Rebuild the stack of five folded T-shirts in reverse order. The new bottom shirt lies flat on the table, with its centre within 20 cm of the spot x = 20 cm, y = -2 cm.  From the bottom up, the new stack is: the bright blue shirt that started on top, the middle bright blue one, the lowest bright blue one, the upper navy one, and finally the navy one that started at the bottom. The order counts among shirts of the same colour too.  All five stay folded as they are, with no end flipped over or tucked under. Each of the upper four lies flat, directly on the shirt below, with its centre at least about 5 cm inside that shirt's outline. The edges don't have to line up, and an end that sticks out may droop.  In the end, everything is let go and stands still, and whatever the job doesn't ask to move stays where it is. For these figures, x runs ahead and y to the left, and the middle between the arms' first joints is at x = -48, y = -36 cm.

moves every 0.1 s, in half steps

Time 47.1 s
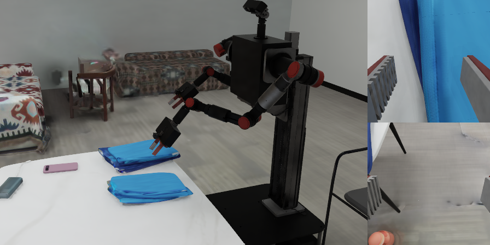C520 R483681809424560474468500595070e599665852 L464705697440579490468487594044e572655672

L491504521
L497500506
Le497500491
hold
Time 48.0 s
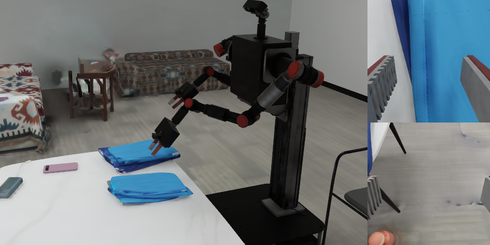C520 R483681809424560474468500595070e599665852 L463706699439579490468487594044e571654672

L500528500500500500496
L500522500
L500512500500500500471
L502504500500500500473e494500485
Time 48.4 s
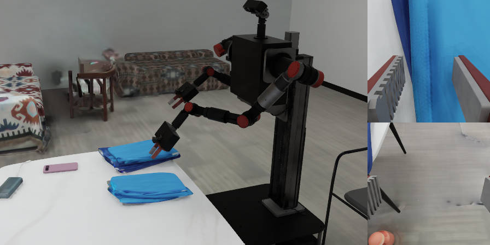C520 R483681809424560474468500595070e599665852 L463711699440579490468487594033e571654672

L500502500500500500468e494500485
L499502496498500500479
L500500498500500500490
L500500500500500500492
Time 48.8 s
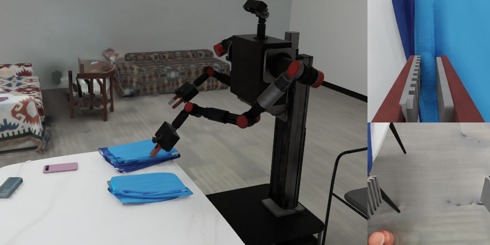C520 R483681809424560474468500595070e599665852 L463711698439579490468487594010e570654670

L500500500500500500492
L500500500500500500492
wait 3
L501484496
L501466492
L504454462496504499492
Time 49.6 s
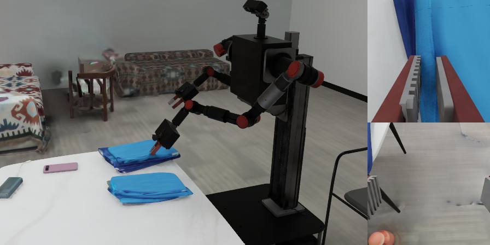C520 R483681809424560474468500595070e599665852 L464706697439579490469488594009e570655668

L509450433492506499492
L512466401492506499492
L513480385490508498492
L514496375492506497492
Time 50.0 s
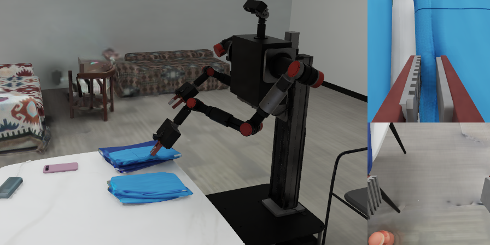C520 R483681809424560474468500595070e599665852 L465699679439579489474494596009e572658658

L514502377494506497492
L516510377494506499492
L514512377494504499492
L514514377496502499492
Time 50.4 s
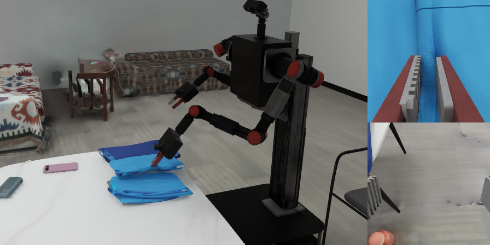C520 R483681809424560474468500595070e599665852 L469701650440579488478499598009e578662639

L514516379496502499492e532506438
L516520379e532504442
L515524381
L514528387
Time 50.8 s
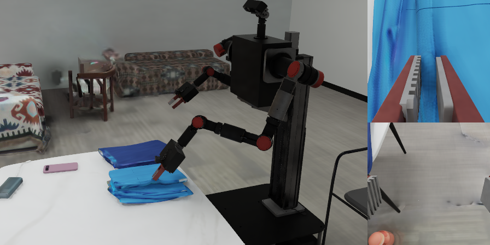C520 R483681809424560474468500595070e599665852 L471705625440579487479500598009e584662626

L513528395
L510522425
L506514450
L502508478500500500520
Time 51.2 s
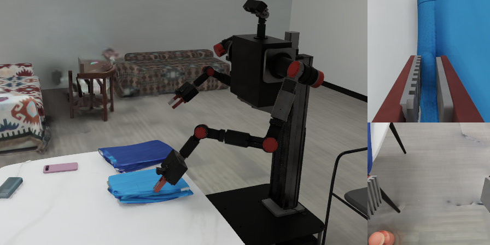C520 R483681809424560474468500595070e599665852 L473710612440579488479500598012e588661619

L501504496500500500520
L500500500500500500514
hold
hold
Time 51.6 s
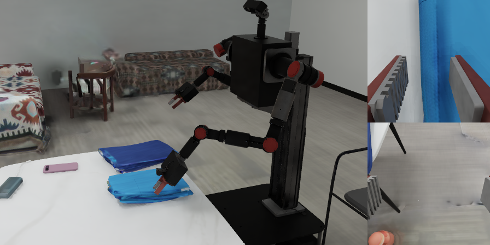C520 R483681809424560474468500595070e599665852 L473710611440579488479500598028e588661619

hold
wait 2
L497486504
L497470508
L488462537502498500510
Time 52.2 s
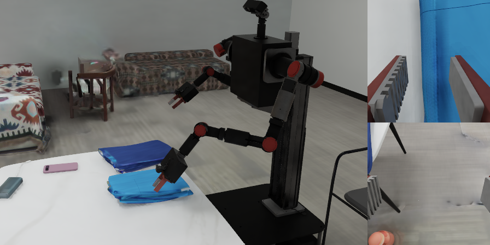C520 R483681809424560474468500595070e599665852 L473706612440579487478500598031e587660620

L482462562504496501510
L480472596506498503508
L481484614506496503500
L484492625506496501505
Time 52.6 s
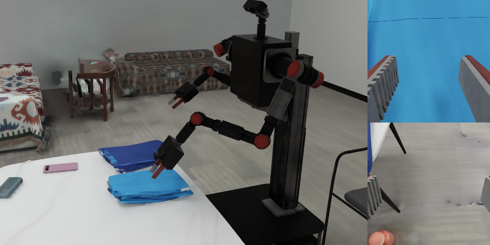C520 R483681809424560474468500595070e599665852 L469701633439579488476495597042e581661630

L486494623506498501500
L488498624506496501500
L488500624506496501500
L494500627506498501500
